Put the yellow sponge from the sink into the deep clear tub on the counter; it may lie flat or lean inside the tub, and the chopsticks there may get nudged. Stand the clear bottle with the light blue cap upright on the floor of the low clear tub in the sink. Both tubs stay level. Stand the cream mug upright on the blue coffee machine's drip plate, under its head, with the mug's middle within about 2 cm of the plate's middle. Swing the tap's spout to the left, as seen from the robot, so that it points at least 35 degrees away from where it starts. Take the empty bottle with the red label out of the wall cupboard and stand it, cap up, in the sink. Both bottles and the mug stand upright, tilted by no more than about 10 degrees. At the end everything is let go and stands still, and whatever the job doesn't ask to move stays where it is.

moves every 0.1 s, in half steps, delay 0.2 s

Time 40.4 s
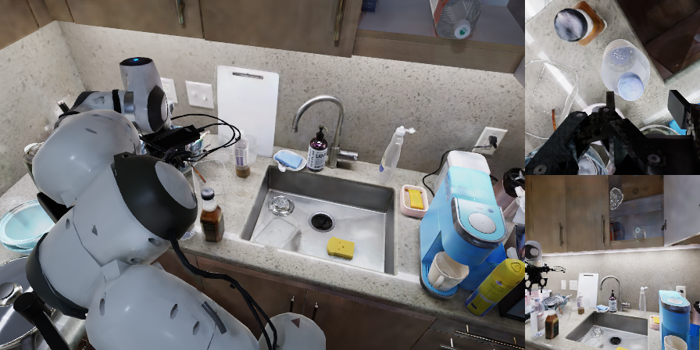C545 R429671422500600500426500433055e455581307

hold
hold
hold
hold
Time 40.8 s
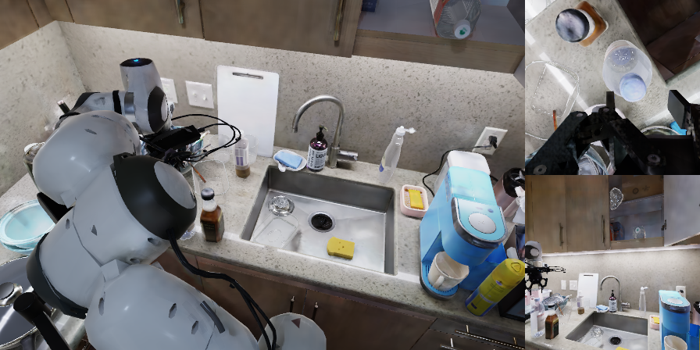C545 R429672423500600500426500433055e454582308

hold
R500506500
R502512502
R502516502
R504520502
R504522504
R502522504
R500522506
R500524506
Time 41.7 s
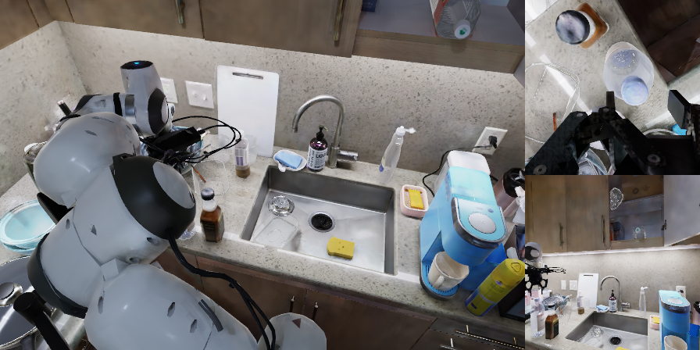C545 R430674423501600499426501433055e454583308

R498522506
R498524506
R498526506
R498524506502498506500
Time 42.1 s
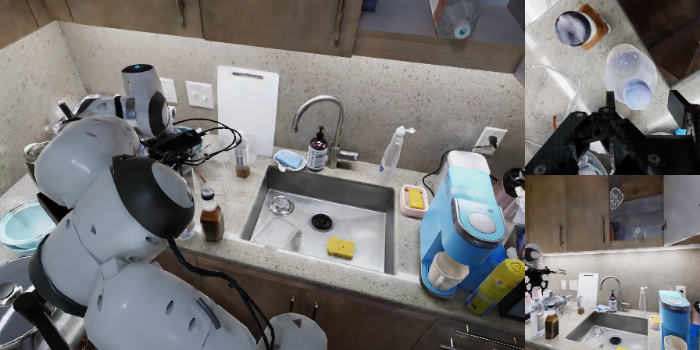C545 R430676423502600499426501433055e453583309

R496526504502498506500
R496526504502498506500
R494524504501498508500
R494526504503498508500
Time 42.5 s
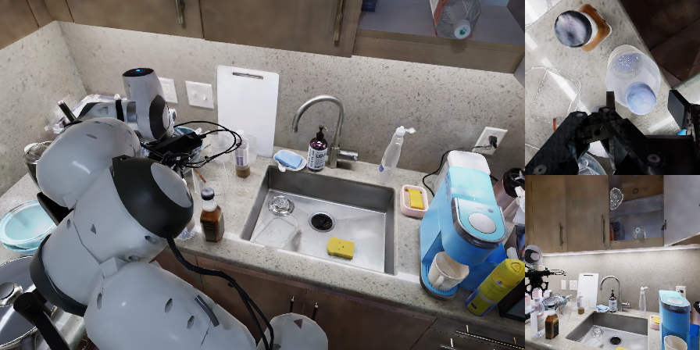C545 R431678423503600499426502433055e453584310

R494528504503498508500
R494526504503498508500
R494522502501498508500
R494516502501498508500
